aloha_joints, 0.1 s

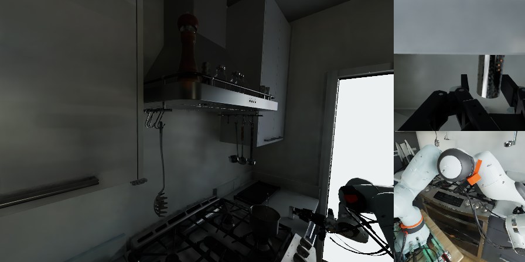R joints -41 46 -13 -100 113 95 -145, 619 -416 58, 95 31 -1, -31 95 0, 46. Camera -6 688 703, 89 -45 -9, -45 -89 2
[-0.721, 0.801, -0.226, -1.746, 1.977, 1.658, -2.532, 0.53]

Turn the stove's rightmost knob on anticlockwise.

[-0.673, 0.558, -0.311, -1.970, 1.823, 1.753, -2.484, 0.53]
